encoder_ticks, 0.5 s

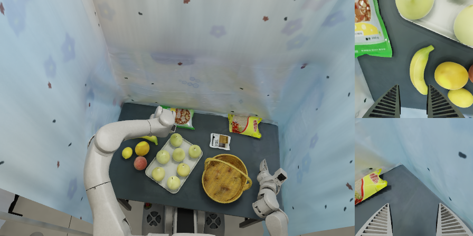R joints -110 -22 21 -146 76 -32 -62, 413 -427 133, 68 -36 -63, -61 -76 -23, 85. L joints -36 24 128 -95 -24 56 -51, 599 219 138, 25 31 -92, -96 20 -20, 51. Camera -4 53 1374, 48 1 -87, 4 -100 1
799,1798,2284,384,2915,1680,1338,85,1642,2324,3505,972,1773,2680,1468,51

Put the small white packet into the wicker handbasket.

1309,2217,2406,585,2640,1194,1327,96,1638,2332,3494,966,1790,2691,1447,51
